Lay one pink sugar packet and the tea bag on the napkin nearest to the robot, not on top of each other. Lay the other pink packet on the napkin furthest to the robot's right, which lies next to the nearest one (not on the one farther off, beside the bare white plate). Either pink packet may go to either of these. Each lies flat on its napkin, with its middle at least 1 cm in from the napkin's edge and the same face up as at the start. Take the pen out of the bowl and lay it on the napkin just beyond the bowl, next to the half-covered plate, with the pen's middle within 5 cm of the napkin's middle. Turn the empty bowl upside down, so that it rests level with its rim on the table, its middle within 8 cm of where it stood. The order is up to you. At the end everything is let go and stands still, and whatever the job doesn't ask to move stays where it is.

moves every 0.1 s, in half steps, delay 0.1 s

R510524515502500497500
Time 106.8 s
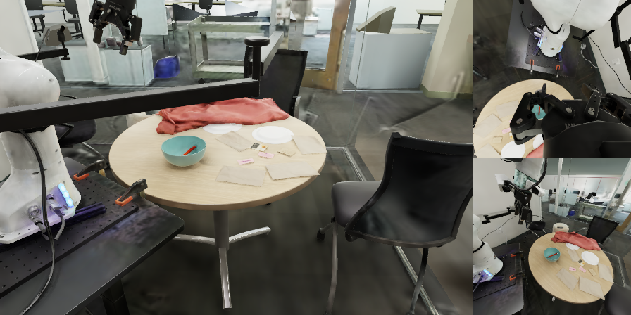C529 R413542473465592482414476544088e361472394

R520550528503500495500
R523560535504500493500
R527572540502500492491
R530576544502500492491
R532580547503500490493
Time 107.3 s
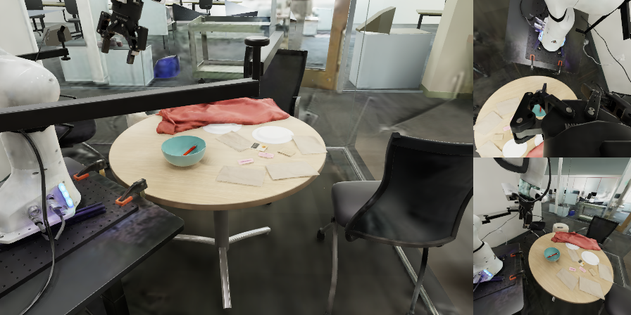C529 R416550478468593485413477545082e363471396

R527564537501500491500
R527566537501498491496
R529568541502498489500
R533576546503498488495
R527562537502498489500
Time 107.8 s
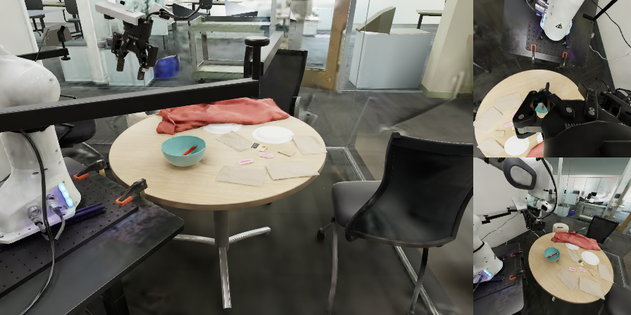C529 R421563485472595487413480545074e367468403

R528566538502498489495
R532568540502500489495
R536576545503500488500
R529564536501500491500
R528568538501500491495
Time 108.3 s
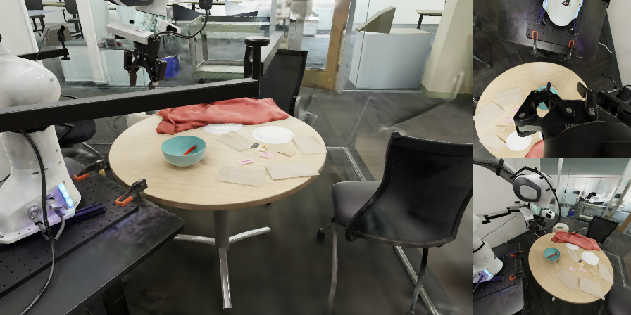C529 R426576493477597490412484545069e372466411

R530570544502500489495
R532576547504500489500
R526564539502500492500
R525566541502500492495
R529570545503500490495
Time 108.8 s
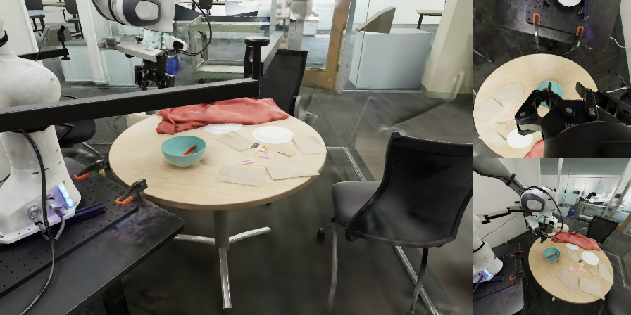C529 R431588499482598492411488545064e379465421

R532576552503500490500
R525564543502500492500
R526568546502502492495
R530568551502502492495
R533574557503502490500
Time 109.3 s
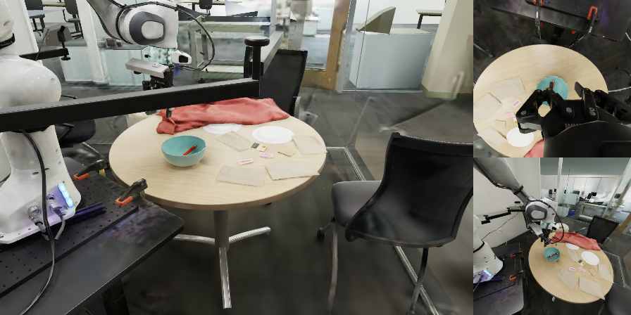C529 R435601505488599494411492544056e385466432

R528562550502504492500
R529566553502504492500
R531570556504504493500
R536576561505504491500
R527562551504504493500
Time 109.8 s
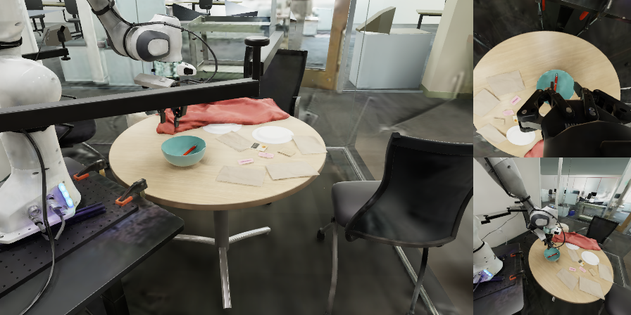C529 R440613512493600496411495544054e392469444

R526562550503504495492
R524554549503504495492
R523550547503504495494
R521544543503504495500
R516534535
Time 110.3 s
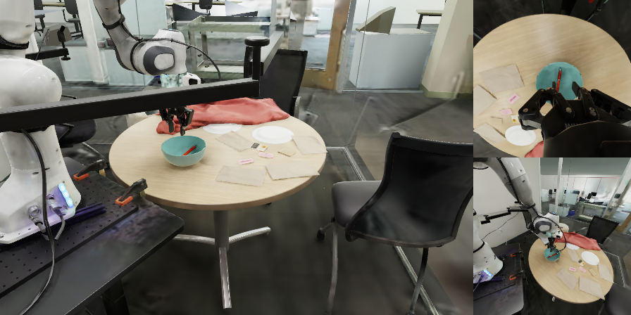C529 R444624518497600498411498545046e398474454

R514528532
R513522529504502498500
R511520528
R510518527504502498500
R511518525
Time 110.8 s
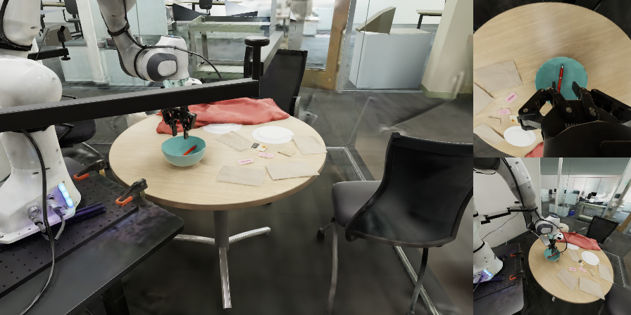C529 R446629521498600498411499545046e400478459

R511518525504504498500
R509516524
R506512520
R503508518
R503504518
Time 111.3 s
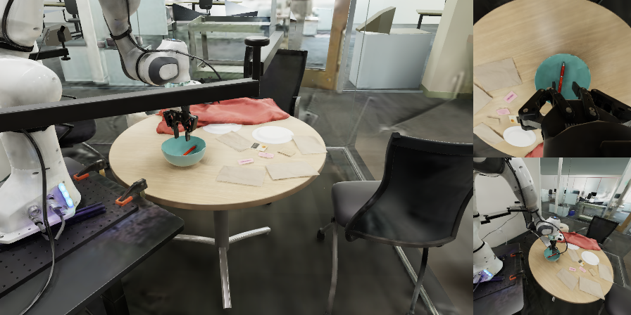C529 R447631523499600499411500545046e402480462

R501502517
R502500513
R502502508
hold
hold
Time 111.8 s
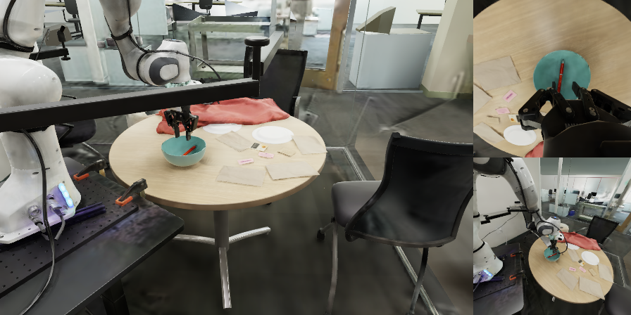C529 R448631525499600500411500546046e402480463

hold
hold
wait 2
R501526505500506500495
R502552513500512500495
R502550513498510499500
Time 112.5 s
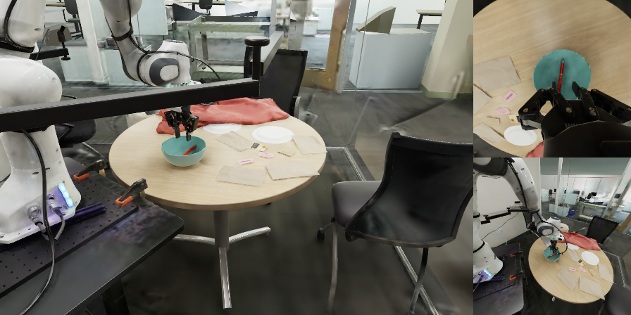C529 R448633525499600500412499548043e403481464

R502562513498508499500
R503562511
R503558511500504500500
R504550509
R505540508
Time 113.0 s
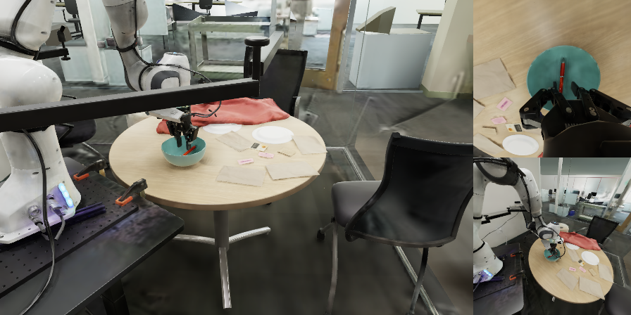C529 R448643526500600500414500552041e406487470

R506532506
R505526503
R503522502
R503522502
R503520502
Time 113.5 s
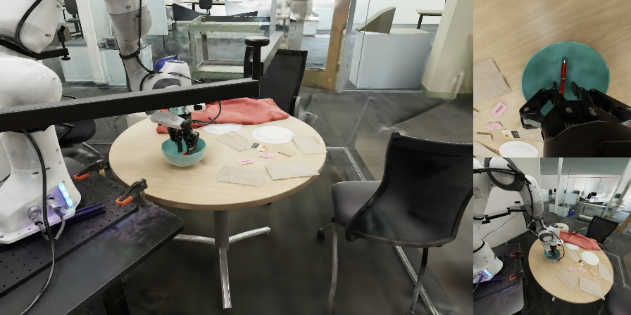C529 R448649527500600499415500552041e408492474

R504520500
R504514500
R504508500
R504504500500502500460
R504502500500502500460
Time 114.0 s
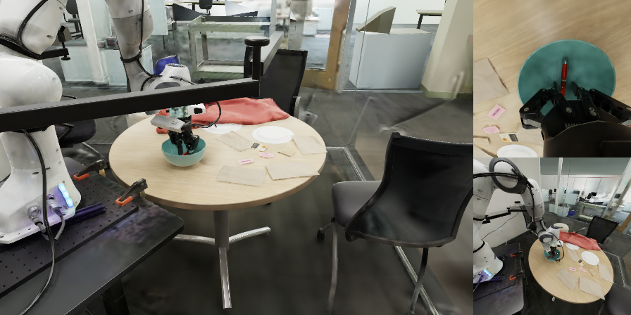C529 R448652527500600499415500552040e409493476

R503500499500500500461
R501500498500500500471
R501500498500500500481
R501500498500500500488
R500500500500500500488
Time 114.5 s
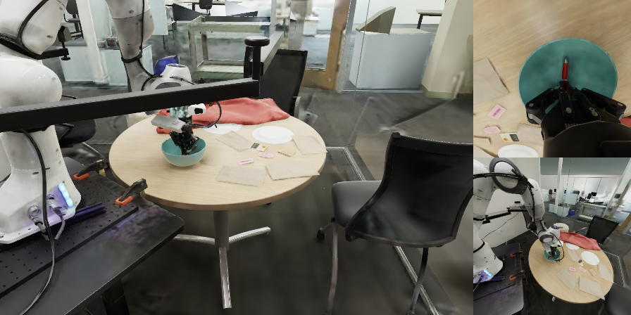C529 R448652527500600500415500553012e409493475

R498466496500500500488
R496430491
R492384486
R488348474
R499342478497494501490
R511350486496488500490
R528396503496474500490
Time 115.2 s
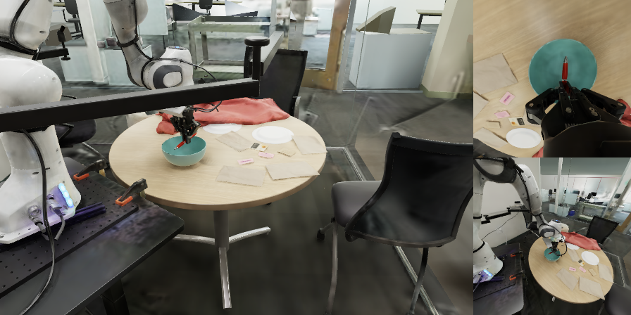C529 R450635530500600502415499553012e405485468

R545440518496460500490
R544476517493464500490
R554498526493462500490
R563510538493460500490
R564514545493460500490
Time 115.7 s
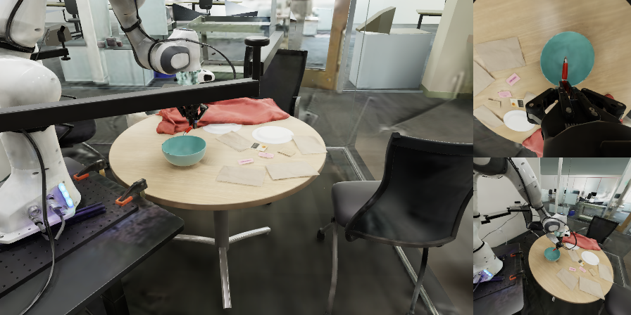C529 R458624534500600502407499537012e404482464

R570516554495460501490
R573516558495458501490
R570514554495460501490
R574514556494458499490
R576514560494456499490
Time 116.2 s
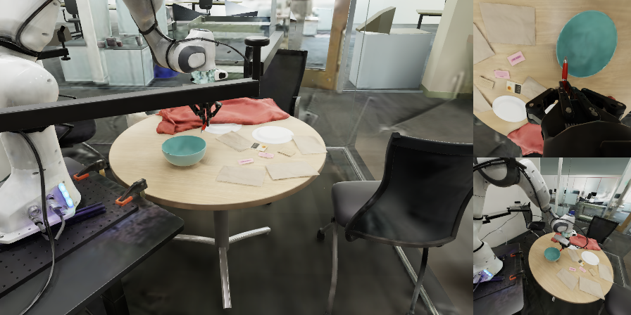C529 R470626544500600502401500516011e411489469

R571514557494458499490
R572516559495458501490
R575518562495456501490
R567516555496460500490
R569524556494456499490
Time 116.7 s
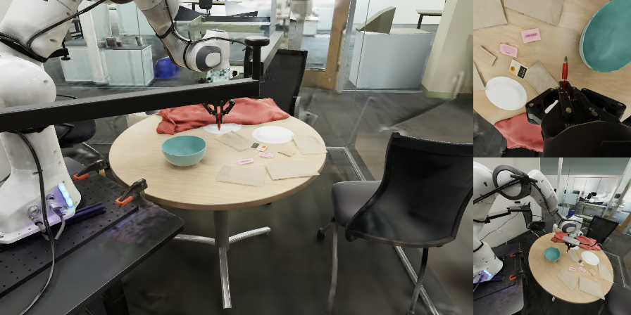C529 R482628555500600502400500493011e419500474

R569532556494450499490
R566552554494458499490
R562570552496468500490
R553572544496478500490
R537574532496484500490
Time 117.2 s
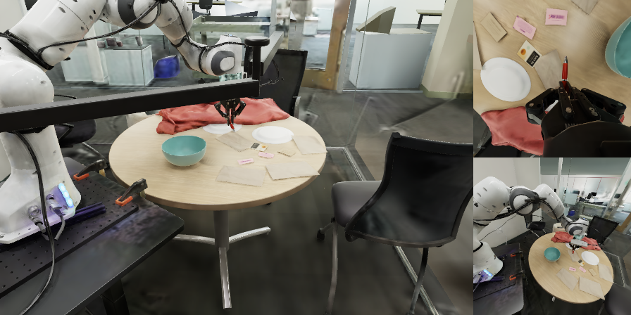C529 R492635563499600502404500472011e426514479

R526566523497488498490
R517556515495490497490
R512544512495490497490
R508526510495492497490
R507520509497492498490
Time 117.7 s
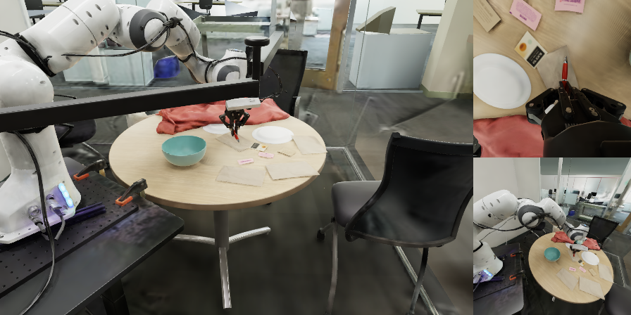C529 R496648566499600501405499470011e429528482

R506516506497492498490
R504516505497492498490
R502516504495492497490
R502516504497492498490
R502516504498492496490
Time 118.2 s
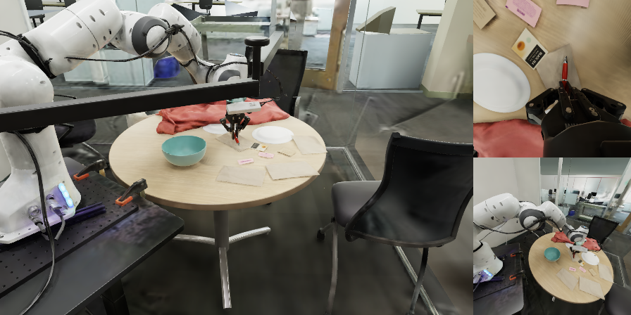C529 R496652566498600501405499470011e430531483

R502514504498492496490
R504508505498492496490
R505502508498492496490
R505500508498492496490
R505498508498492496490
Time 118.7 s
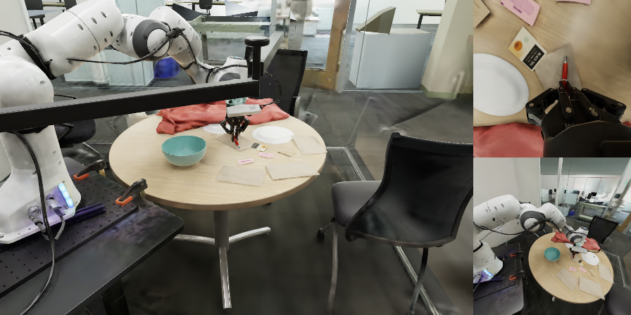C529 R496654566498600501405498470011e430533483

R504498505498492496490
R502498504498492496490
R499500502497494498490
hold
hold
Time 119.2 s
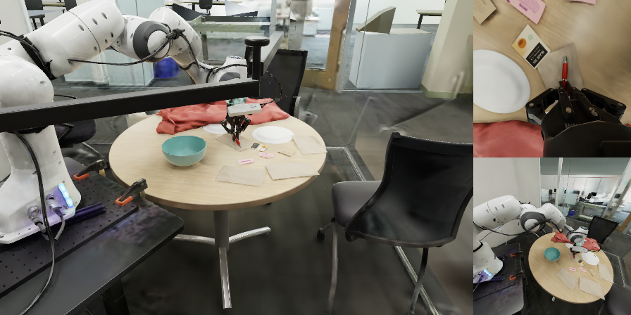C529 R497654567500600501406500466011e430534483

hold
hold
R502498497
R502498497
hold
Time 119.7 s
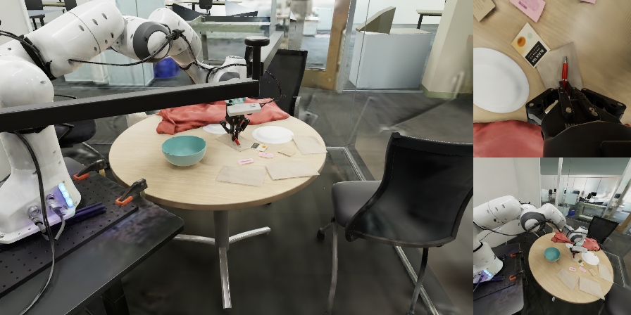C529 R496654567500600500406500466011e430535484

hold
hold
hold
hold
hold
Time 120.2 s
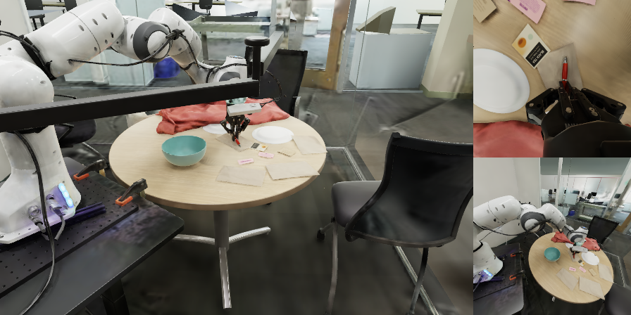C529 R497654567500600500406500466011e430535484

hold
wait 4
R500500500500502500525
R500500500500502500525
R498500499500500500524
R497500501500500500516
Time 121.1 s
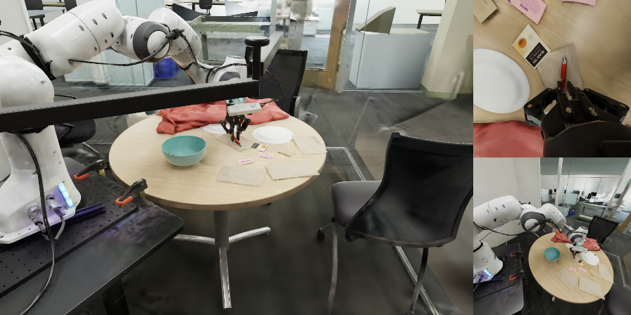C529 R497654567500600499406500466025e430535484

R497500501500500500506
hold
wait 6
R502464497
R506430494
R524420472500512500508
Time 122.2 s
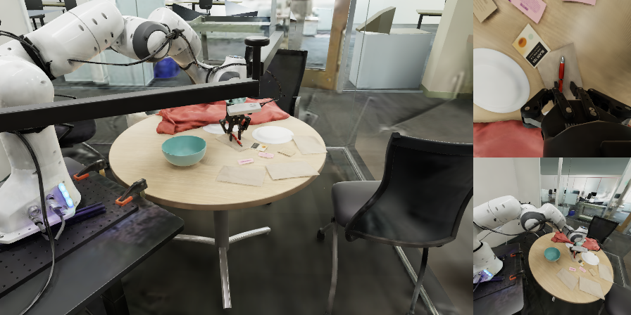C529 R497653567500600500406500466036e430534483

R537422450499524502508
R548444428500536504517
R552466417501544505511
R537484431501536505509
R535492435501536505511
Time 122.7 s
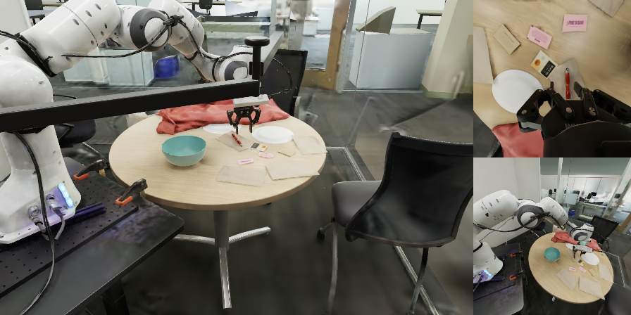C529 R507643559502600499402502481055e431527480

R536494440502538504511
R533492445502536504509
R541492443503538502511
R546494439505542503511
R537494450505536503509
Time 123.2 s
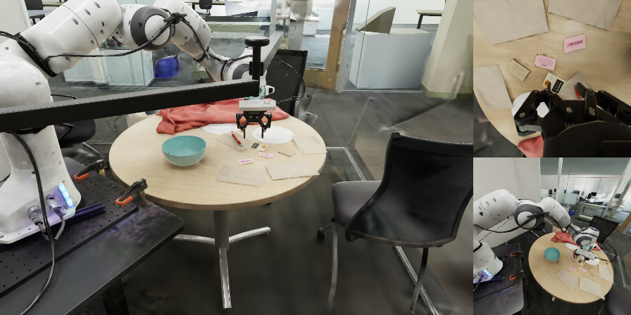C529 R517643547501600498400501503072e435526477

R536502452505540503511
R537510454505544503510
R531528460503534502509
R526542469503520502500
R521550480504510500500
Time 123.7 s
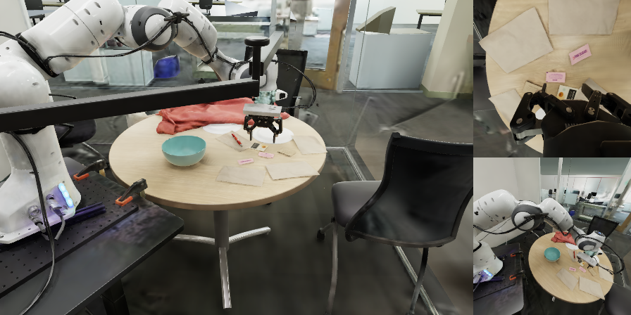C529 R524644537500600498403501525087e437527474

R520550491504506500500
R518536501505506499500
R517530510507504500500
R515526514508504498500
R515524514508504498500
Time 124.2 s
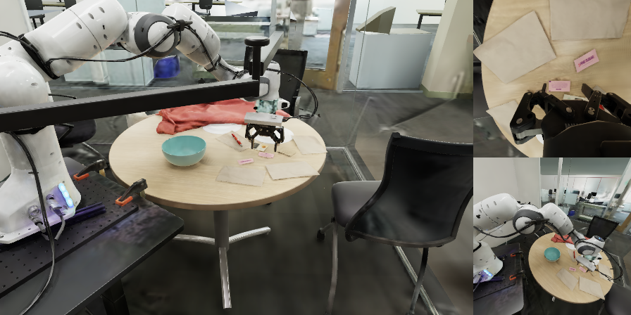C529 R525651533499600497404500527087e439531473

R513526513507504500500
R513526513507504500500
R513528513507504500500
R513524513505502499500
R513518513505502499500
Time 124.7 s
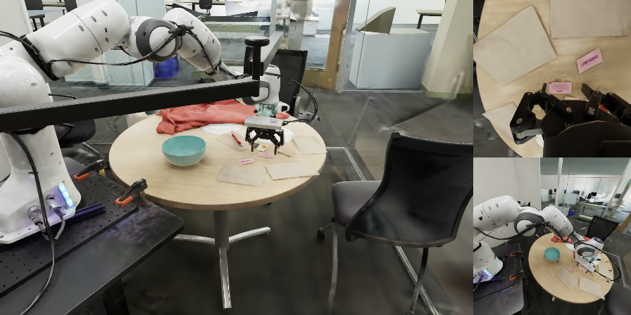C529 R526654533499600497404500527087e439533473

R513512513507502500500
R512508512507504500500
R512508512507504500500
R510506511507504500500
R510508511505502499500
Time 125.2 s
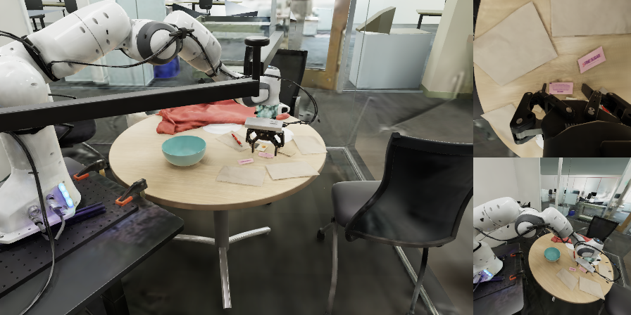C529 R526655534499600498404500528087e440535473

R507506509
R502504508
R499502506
R498500503
hold
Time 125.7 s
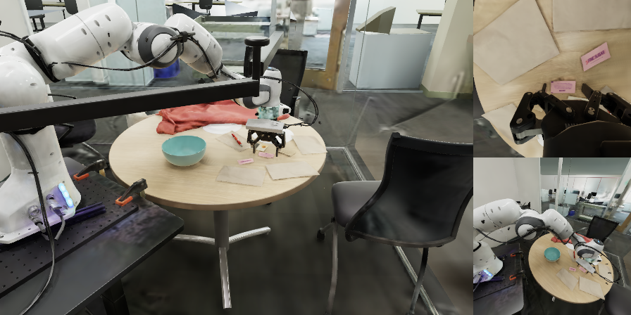C529 R527657535500600500404500529087e440537473

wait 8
R502504501500498500500
R503510502500494500500
R505512503500494500500
R506516501
R506518501
R506516501
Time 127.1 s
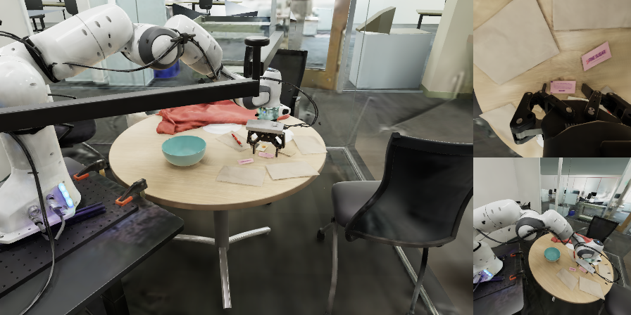C529 R527658535500600500404500528087e440538473

R506514501
R505508503500496500482
R505502503500496500482
R503500502500496500467
R498502496499496502477
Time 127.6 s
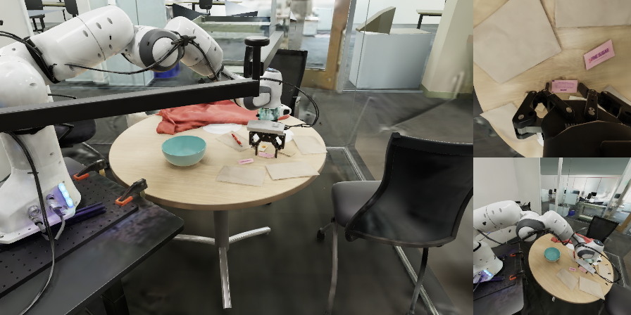C529 R528657536500600501404500528071e441539473

R495506492497496501485
R495510490496496502491
R495510490496496502491
R495510490496496502491
R495510490
R495510490
R495510490
R495510490
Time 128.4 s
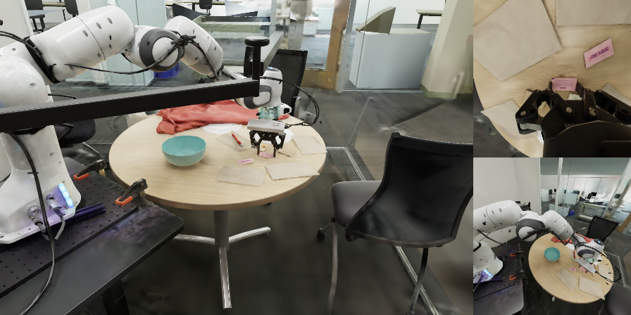C529 R529657536501600501404500527061e441539473

R495510490
R495510492
R495510492
R495510492
R495510492
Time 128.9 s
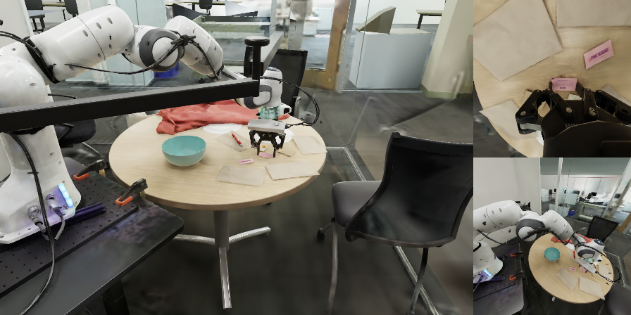C529 R528657536500600501403500526061e441539473

R495510492
R495510492
R495510492
R495510492
R495510492
R498474492
R498440492
R512410468
R530382446
R544390426
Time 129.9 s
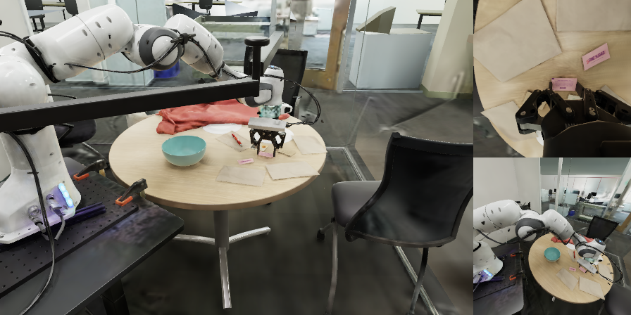C529 R530653533499600499403499526061e441536471

R547408414
R544434412
R542460415
R540474422
R539478428
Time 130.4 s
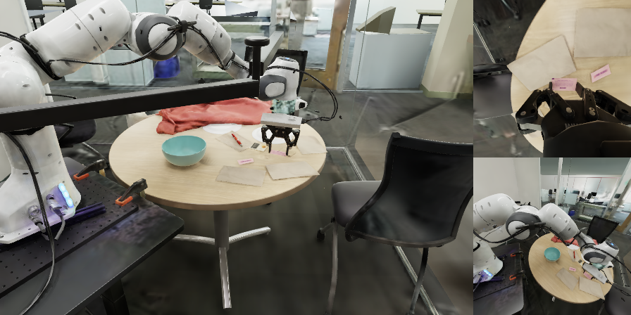C529 R539645518498600499404498526061e444530465

R534490448
R528500465
R522508483503500495490
R520510494504500493490
R521508503504500493490
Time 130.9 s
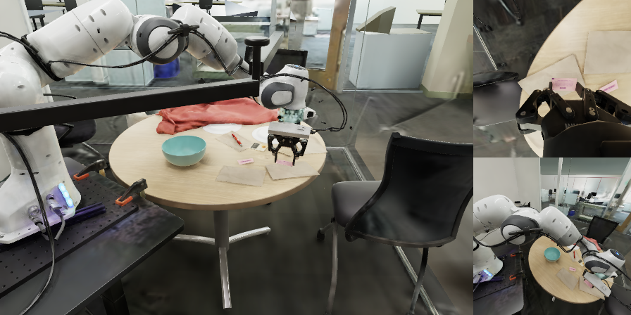C529 R542649506496600498404497526061e447531461

R523504512505500491490
R525500517505500491490
R525496520506500490490
R527496521506500490490
R527496521506500490490
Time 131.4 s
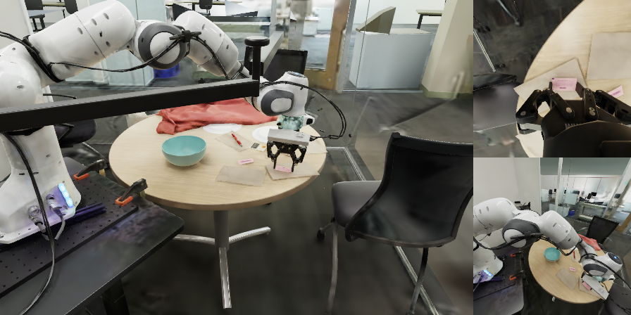C529 R542654504495600497403496526061e448534461

R527492521506502490490
R527486521506502490490
R527484521505502491490
R527482521505502491490
R525482520505502491490
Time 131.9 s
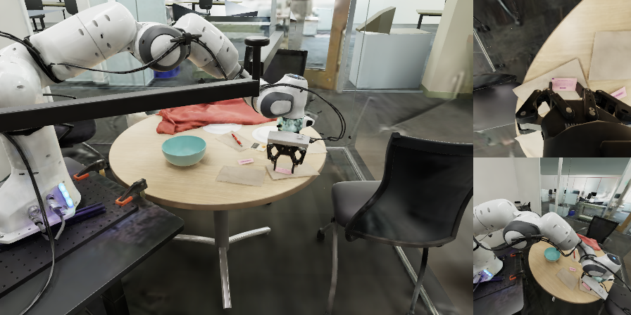C529 R542656504496600498403497526061e448535461

R524484519505502491490
R520484517504502493490
R513488513503502495490
R505492510
R500496507
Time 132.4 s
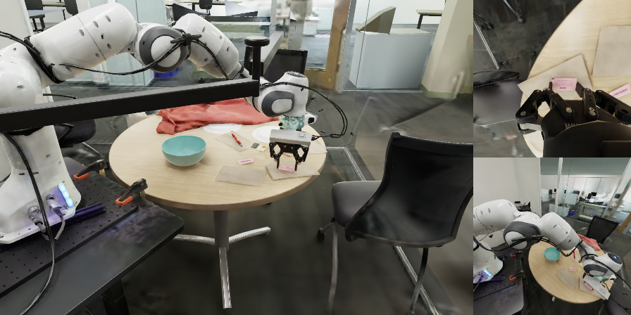C529 R545654506500600499403500526061e448536461

R497498505
R496500502
hold
hold
hold
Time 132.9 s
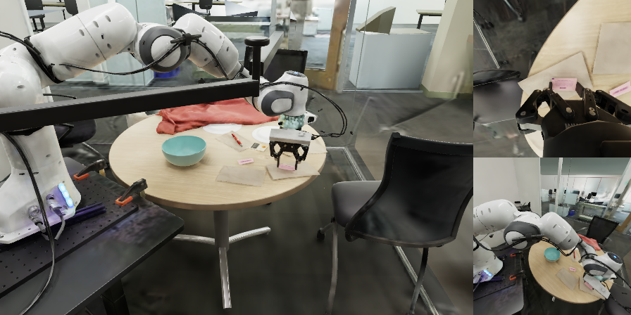C529 R545654507500600500403500526061e448536461

hold
R499500497500500500516
R499500497500500500516
R499500497500500500516
R499500497500500500514
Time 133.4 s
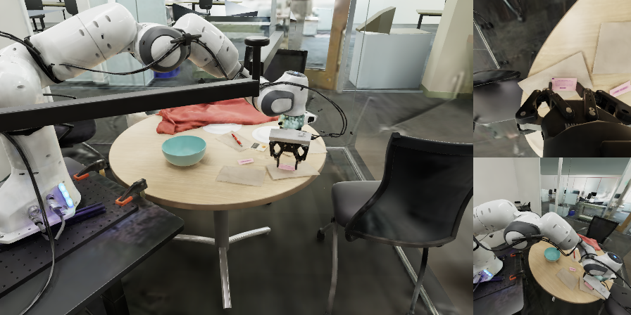C529 R545654507500600500404500526067e448536461

R499500497500500500505
hold
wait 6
R496460502
R494424506
R485418521500510500500
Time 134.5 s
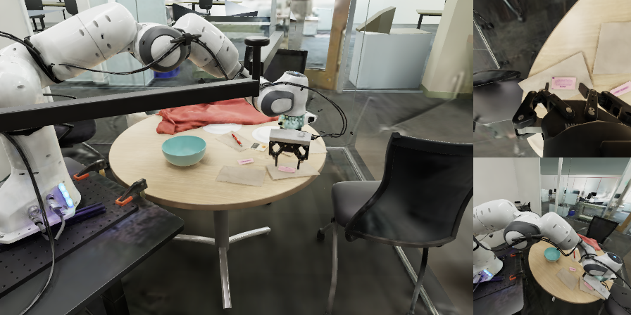C529 R546653507500600500404500527076e448535461

R472424535499522502500
R462448536498536503500
R459470534497546505500
R460484527497550505500
R463490527497552505500
